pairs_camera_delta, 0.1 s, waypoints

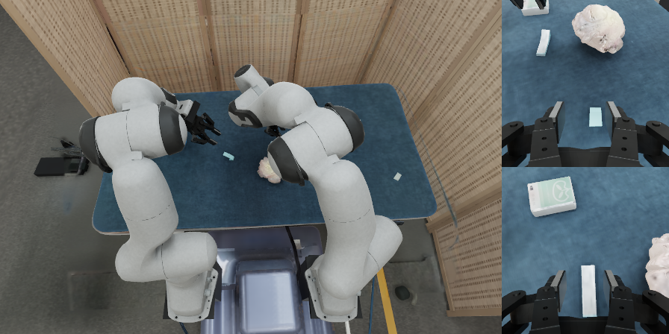R 123 -150 1222, 47 55 70, -35 84 -42, 35. L -147 -122 1194, 76 46 47, -26 87 -42, 38. Camera 1126, -2 -46 -89

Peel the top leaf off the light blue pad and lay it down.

R: position x=+5 y=+1 z=-16 rotation rx=-0.8 ry=+0.1 rz=-2.1 grip=-1 | L: position x=-4 y=+6 z=-10 rotation rx=-2.1 ry=-0.8 rz=+0.5 grip=+1
